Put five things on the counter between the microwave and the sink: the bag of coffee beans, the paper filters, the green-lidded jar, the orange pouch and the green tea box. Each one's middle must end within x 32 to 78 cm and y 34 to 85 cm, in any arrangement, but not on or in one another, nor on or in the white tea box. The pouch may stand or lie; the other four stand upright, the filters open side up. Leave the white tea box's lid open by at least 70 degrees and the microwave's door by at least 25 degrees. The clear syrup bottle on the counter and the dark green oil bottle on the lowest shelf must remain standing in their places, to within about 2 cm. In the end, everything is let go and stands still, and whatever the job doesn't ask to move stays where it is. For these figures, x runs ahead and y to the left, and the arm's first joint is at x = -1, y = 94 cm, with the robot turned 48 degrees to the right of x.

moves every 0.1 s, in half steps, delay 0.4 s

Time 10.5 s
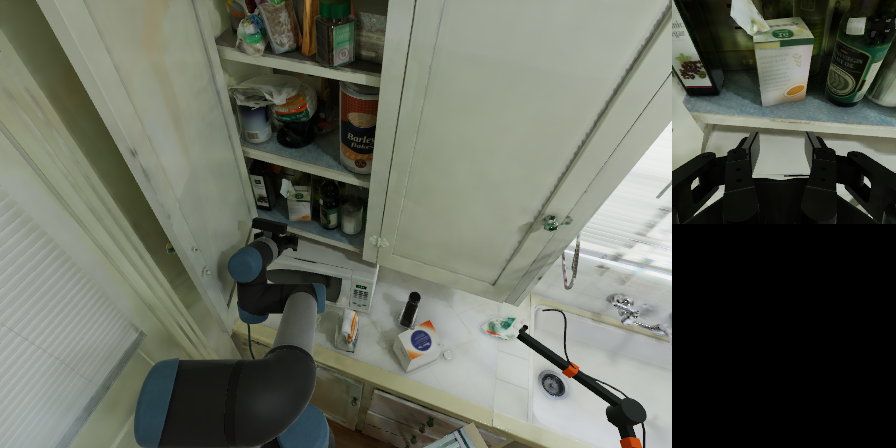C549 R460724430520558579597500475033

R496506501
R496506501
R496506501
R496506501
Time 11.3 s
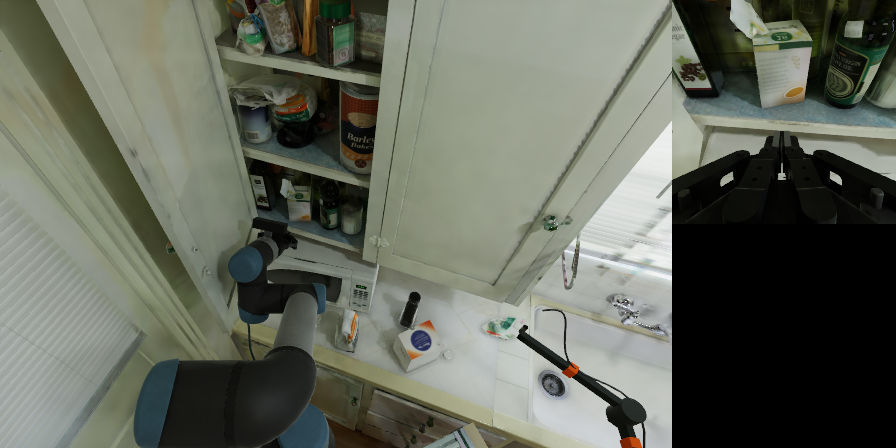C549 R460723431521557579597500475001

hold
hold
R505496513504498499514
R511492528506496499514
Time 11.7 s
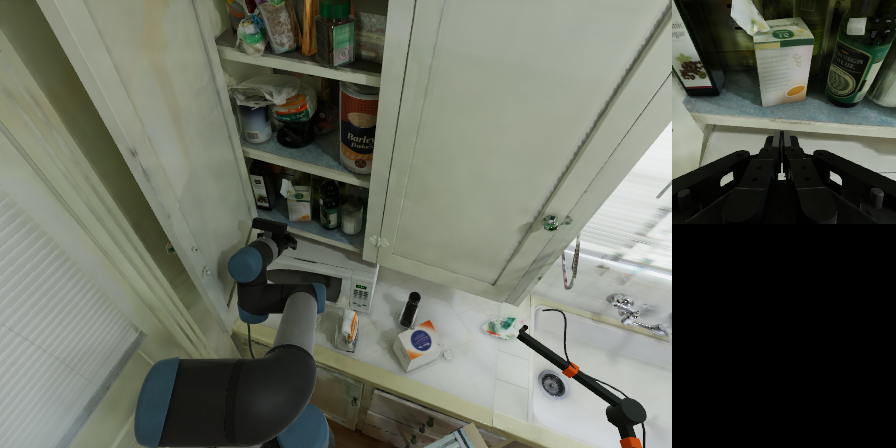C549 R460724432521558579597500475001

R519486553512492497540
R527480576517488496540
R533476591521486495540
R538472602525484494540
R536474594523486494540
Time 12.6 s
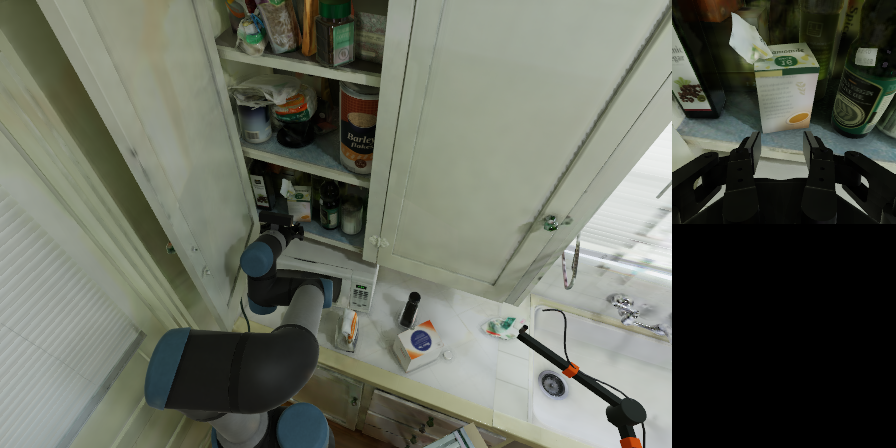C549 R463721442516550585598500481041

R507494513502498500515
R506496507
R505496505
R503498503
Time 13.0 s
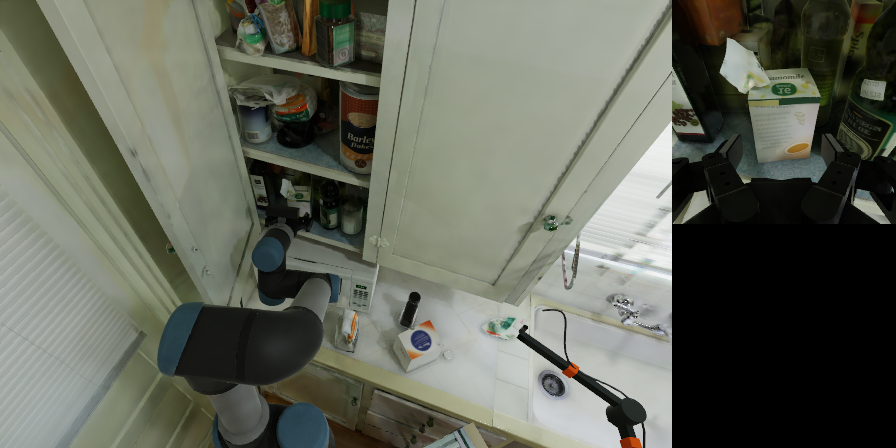C549 R466720450514544589599500485076

hold
hold
hold
hold
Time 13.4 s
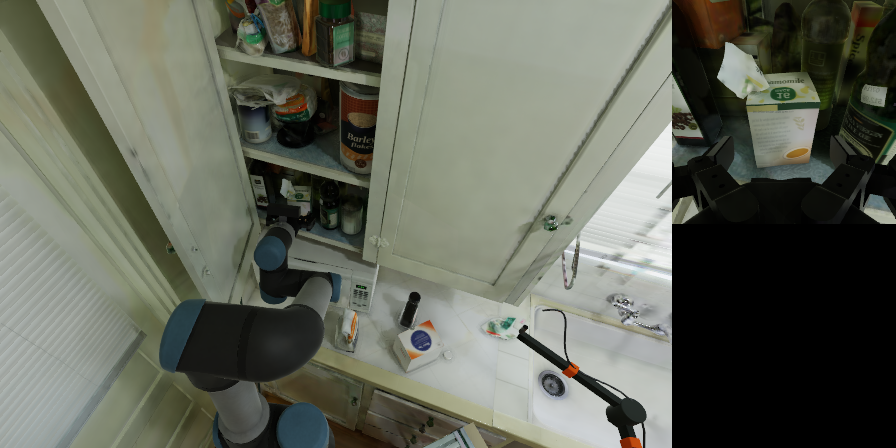C549 R467719452513543589599500486085

hold
R503508514
R505516530500498500500
R508524548
R511530561
R511532567
R512532571
R509532568
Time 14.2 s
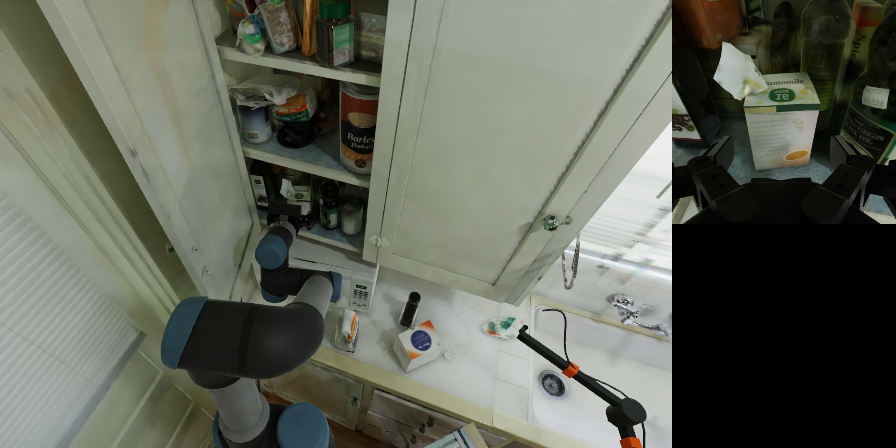C549 R467720453513543589599500486085

R508530564
R506522548502498500460
R504514532502498500460
R502506518502498500460
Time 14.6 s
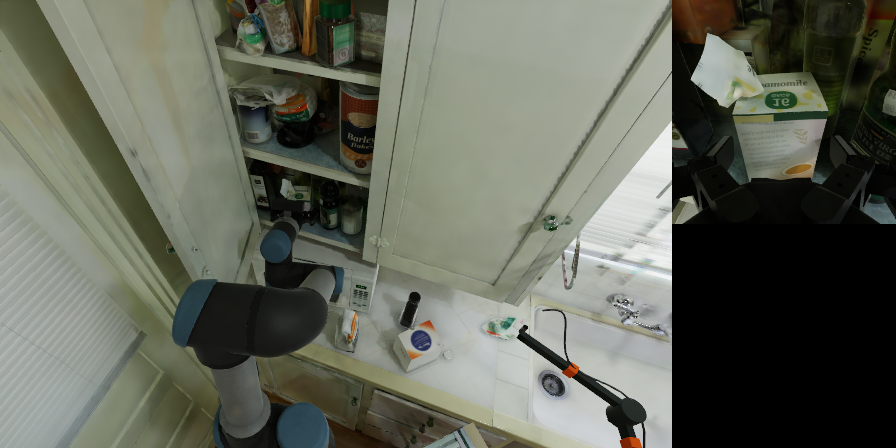C549 R469724462512543589599500486085

R502502508
R501500504500500500460
R500502500500500500460
R500502500500500500460
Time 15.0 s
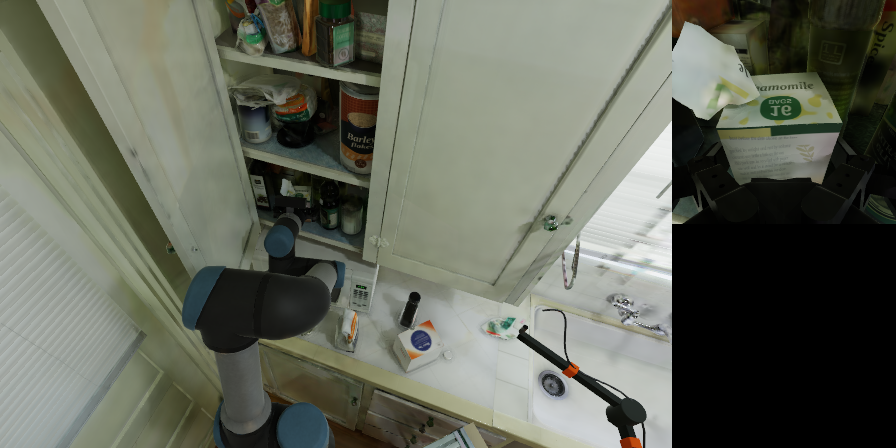C549 R469727467512543589599500487080

R500502498500500500460
hold
hold
hold
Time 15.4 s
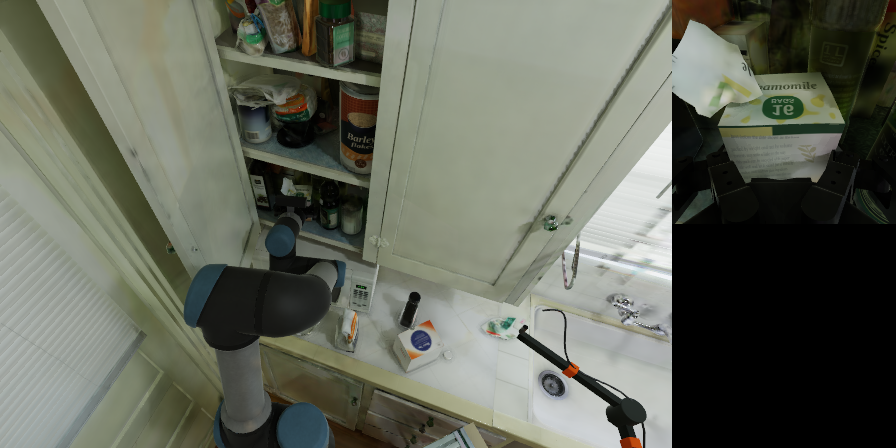C549 R470727468512542590599500487065

hold
R500492498
R500484498
R500474498
R500466500
R500466500
R500472500
R500478500
R500482500
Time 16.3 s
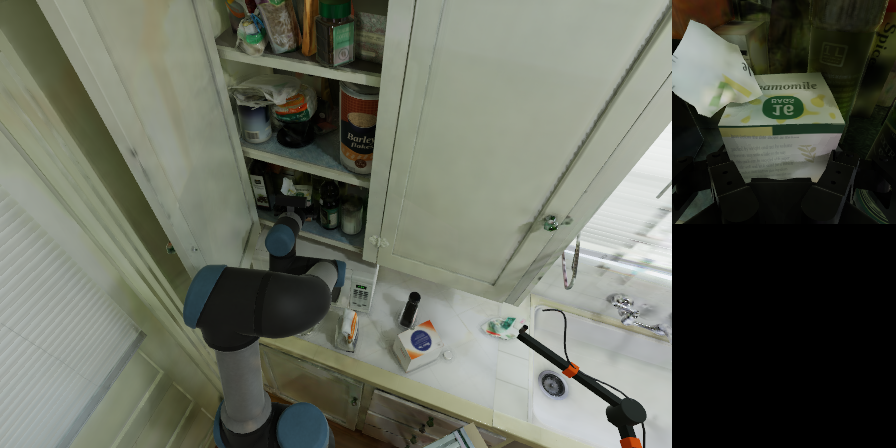C549 R470726468512543589599500487065

R500484502
R500484502
R500486502
R500490502
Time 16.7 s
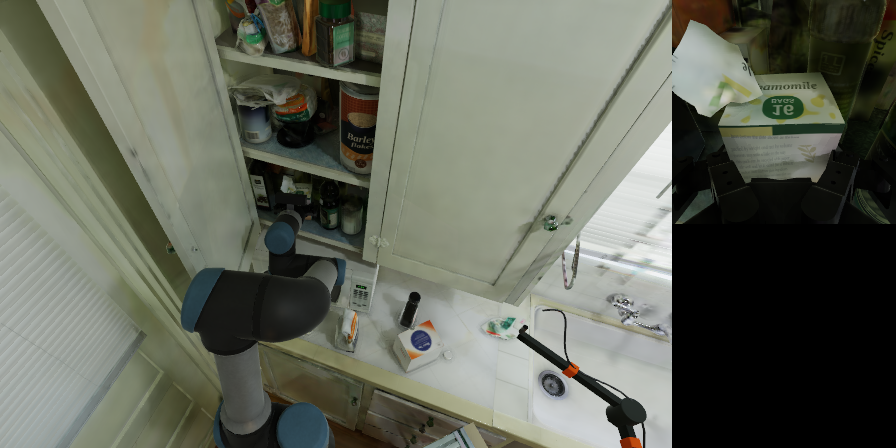C549 R470724468512544589599500487065

R500494500
hold
hold
hold
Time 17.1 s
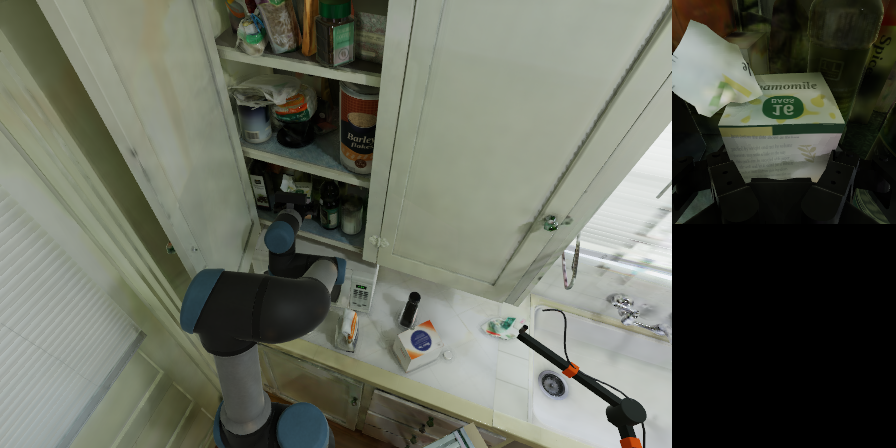C549 R470723468512543590599500487065

hold
hold
R498502484
R496502468
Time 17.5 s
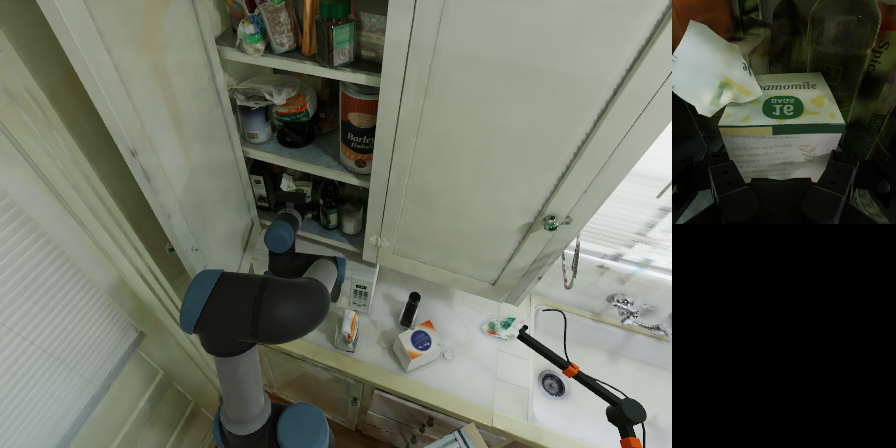C549 R470722468512542590599500487065

R491502430
R486502396
R480502355
R476502322
R479502303498500500490
R485504293496500501490
R512510303492500502490
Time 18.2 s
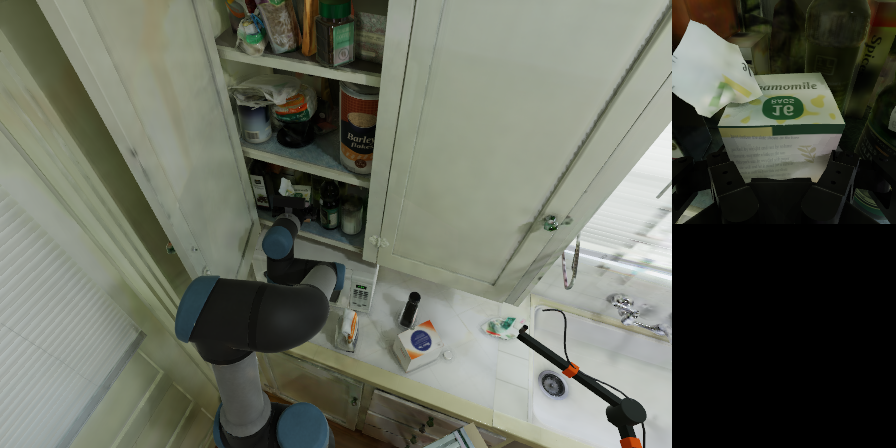C549 R469722461512542590599500487065

R539516317488500503490
R585528336486500501490
R622538352484502502490
R653548371486504501490
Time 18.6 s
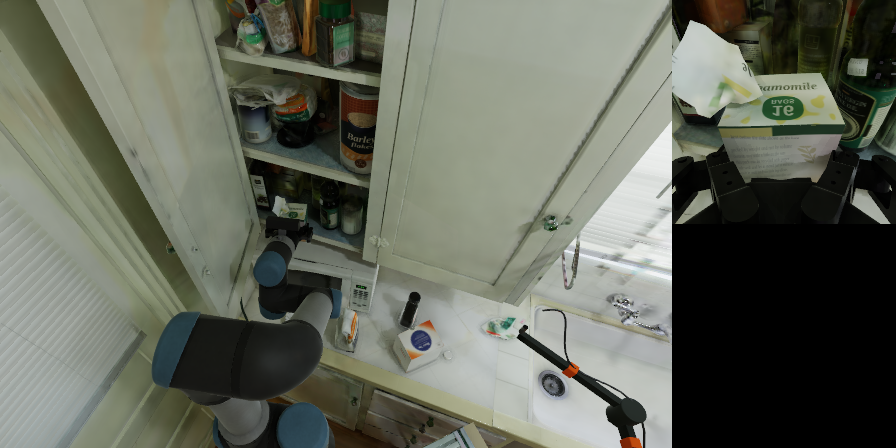C549 R466722439512543590599500487065

R673552386486506503490
R688556401490506502490
R696558411493506504490
R700560417495506503490
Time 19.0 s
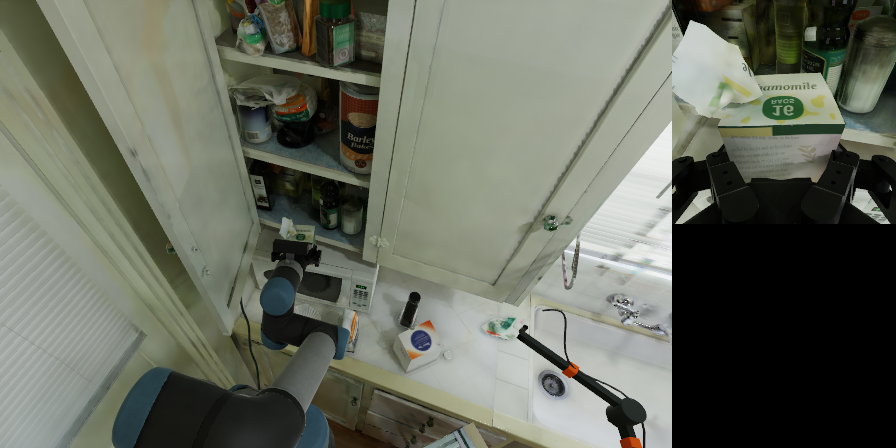C549 R478724416512548587599499487065

R703560420497504503490
R703562422
R703562422502502501490
R703566422
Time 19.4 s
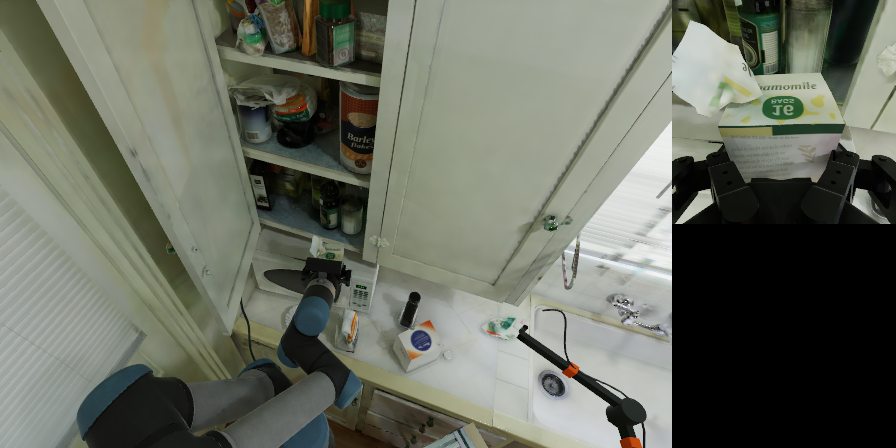C549 R501731405514553584599499484065

R703568420506502500490
R703570420508500500490
R703572420510498500490
R701576421510498500490
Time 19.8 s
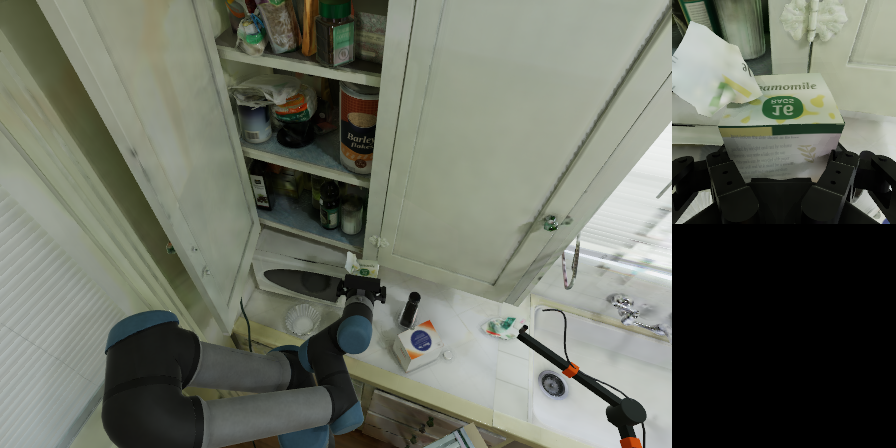C549 R526738396514554583599499484065

R701580423512496499490
R699586423512496499490
R699592423512496499490
R698598425512494499490
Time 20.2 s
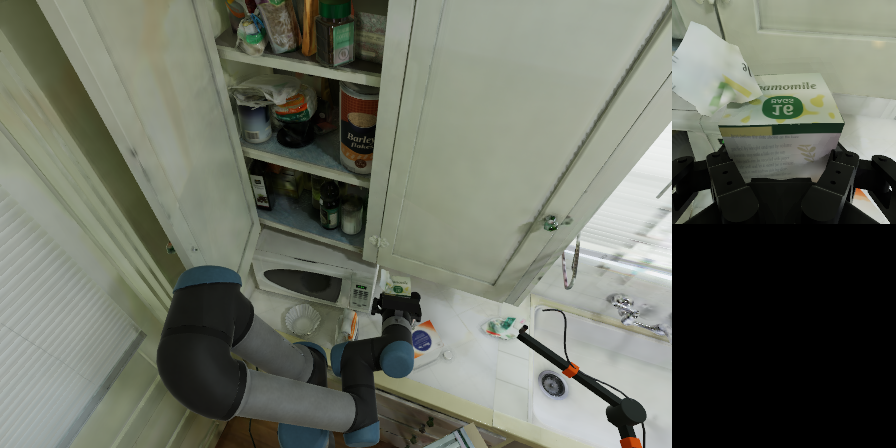C549 R550747386514551585599500484065

R694604426513494501490
R691612429513494501490
R687620432513494501490
R673630450511490501490
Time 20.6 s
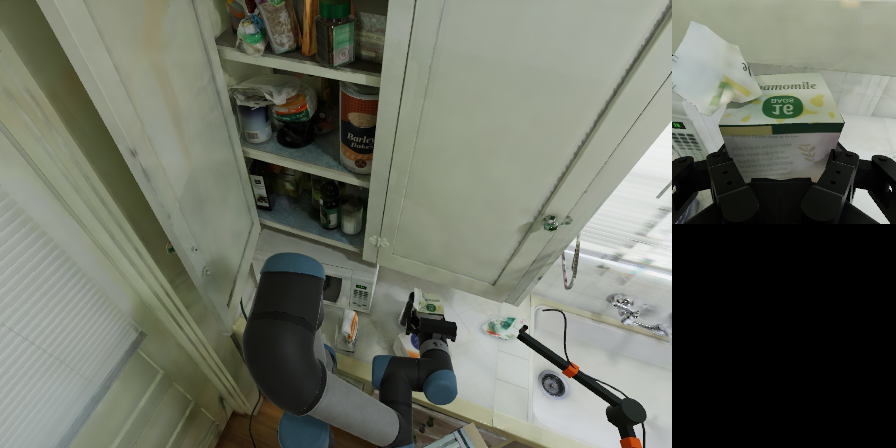C549 R575756377513547587599499486065

R660638470510486500490
R635650511506480500490
R614658550504472501490
R582662595500466502490
